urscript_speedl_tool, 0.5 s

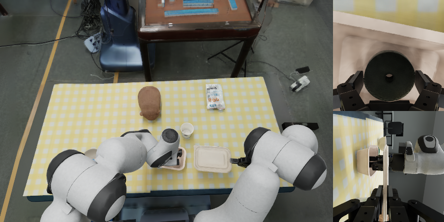R 321 1015 237, -99 7 13, -7 -100 2, 6. L -2 1124 286, -2 100 -2, -100 -2 -4, 69. Camera 1147, -1 89 45, 100 1 0

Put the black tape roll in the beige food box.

speedl(in_tool([0.000, 0.000, 0.000, 0.00, 0.00, 0.00]), a=5) # right
rq_move(255) # right
speedl(in_tool([0.000, 0.005, -0.113, 0.00, -0.01, 0.00]), a=5) # left
rq_move(26) # left
